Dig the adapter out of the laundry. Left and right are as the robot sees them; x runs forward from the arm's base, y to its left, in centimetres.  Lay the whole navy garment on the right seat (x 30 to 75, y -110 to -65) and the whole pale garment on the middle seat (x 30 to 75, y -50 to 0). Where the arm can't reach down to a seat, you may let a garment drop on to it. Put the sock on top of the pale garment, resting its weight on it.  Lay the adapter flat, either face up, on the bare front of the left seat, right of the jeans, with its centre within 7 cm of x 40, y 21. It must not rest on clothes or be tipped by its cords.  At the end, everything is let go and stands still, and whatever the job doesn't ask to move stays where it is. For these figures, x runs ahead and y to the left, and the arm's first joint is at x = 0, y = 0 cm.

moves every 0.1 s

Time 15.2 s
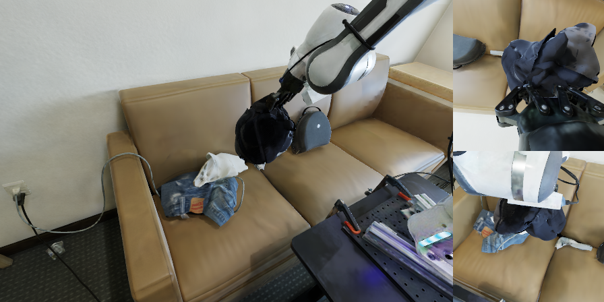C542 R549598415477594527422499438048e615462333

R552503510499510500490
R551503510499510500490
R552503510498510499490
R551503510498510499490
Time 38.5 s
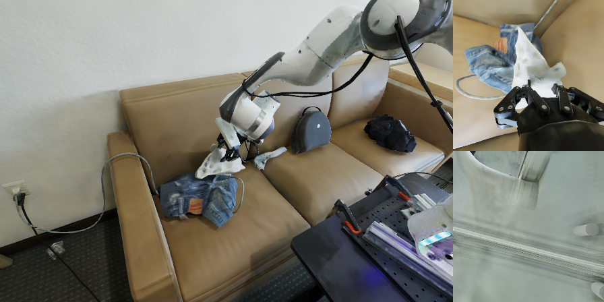C542 R501657418449586505459470586054e588518370

R530419475498496501490
R528437478498497501490
R538435480498497501490
R545433481497497501490
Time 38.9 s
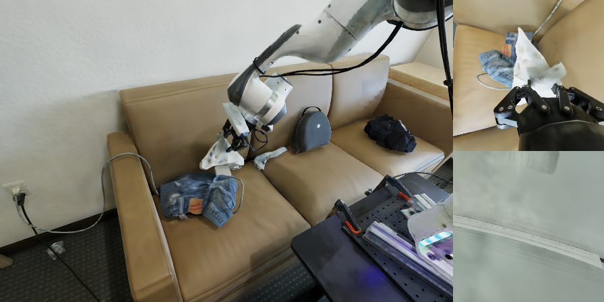C542 R507641415449586505459470586054e595502368

R553431483497497500490
R543444485498497501490
R545443485498497501490
R544450485499497501490
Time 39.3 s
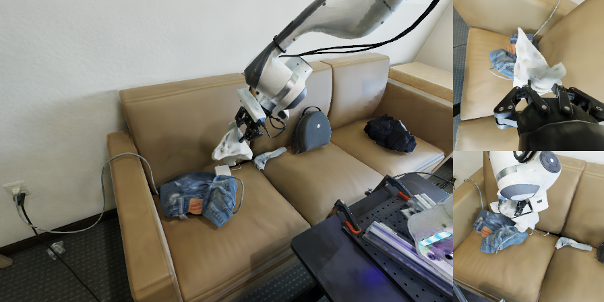C542 R519627415449586504458472586054e604488364

R546453487499497501490
R549457491
R551461493498498501490
R551464495
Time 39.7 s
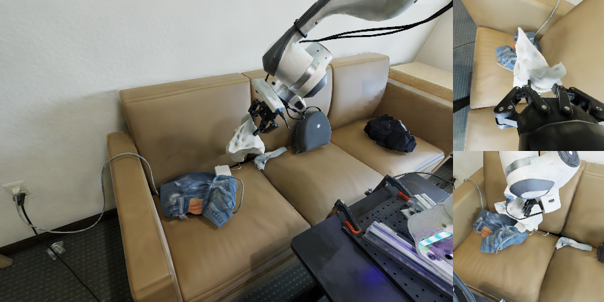C542 R531619415450586503458473586054e611478359

R551469497498499501490
R552472499498500501490
R551475501497500501490
R551479502497500501490
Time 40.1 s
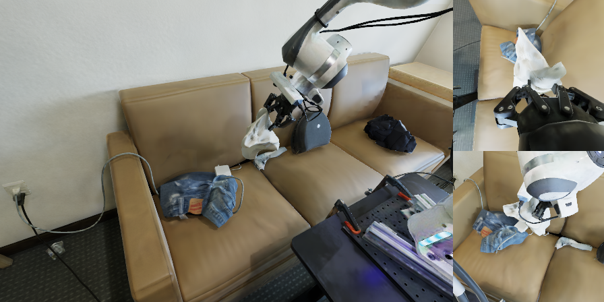C542 R546615418450587502460475588054e618473355

R551482504498500500490
R550484504498500500490
R549487505
R548488505498499501490
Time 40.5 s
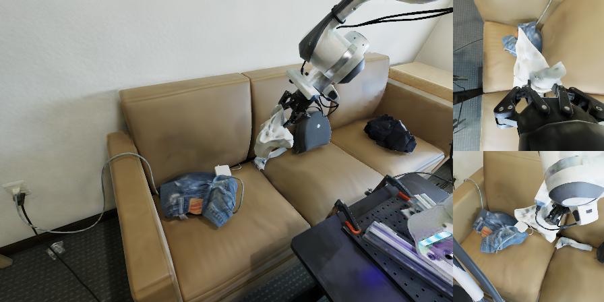C542 R560614422451587501462478590054e623470353

R548489506498499501490
R548489507497499501490
R547489507498499501490
R546489507498500501490
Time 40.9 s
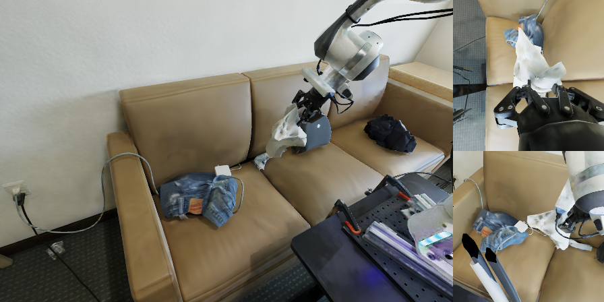C542 R575614426452588500464481591054e627469353

R546489507498500501490
R545489507
R544489507498499501490
R544489509498499502490
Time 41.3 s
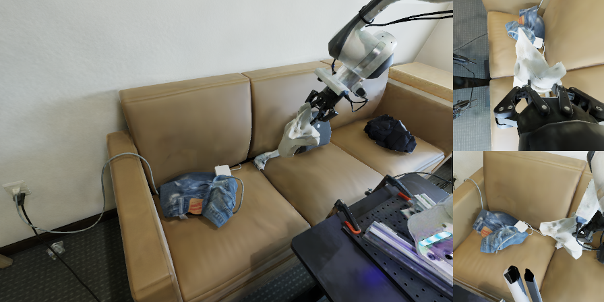C542 R590615429454589499466483593054e631469354

R543489511498500502490
R542489512498500502490
R542490513498500502490
R541491514498500502490
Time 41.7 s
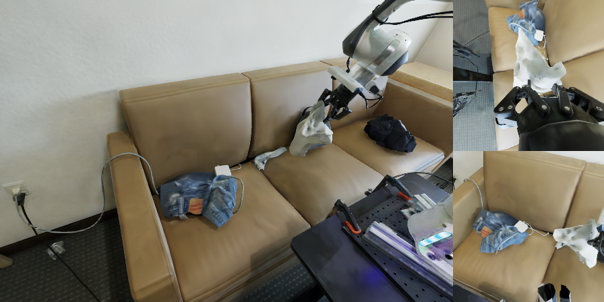C542 R604615433455589498468486594054e635470355

R541493514498500502490
R541495515497500503490
R541496516497500503490
R541497516497500503490
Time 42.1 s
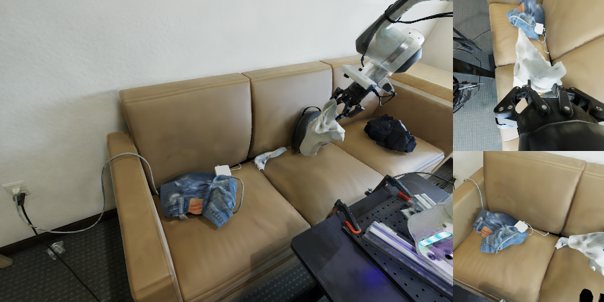C542 R618614437455589497471488595054e639471356

R541498517498500502490
R541498517498499502490
R540497517498499502490
R540497517497499503490
